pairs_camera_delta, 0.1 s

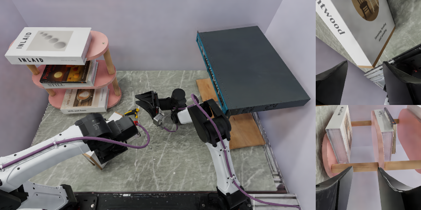R -91 -20 867, -99 9 -12, 4 -60 -80, 39. L -214 157 688, -19 21 96, 48 87 -10, 57. Camera 844, -1 -57 -82

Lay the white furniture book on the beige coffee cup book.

R: position x=-2 y=+5 z=+3 rotation rx=-1.5 ry=+0.1 rz=-0.7 grip=+1 | L: position x=+5 y=-19 z=+4 rotation rx=-7.2 ry=+3.1 rz=-9.0 grip=+14
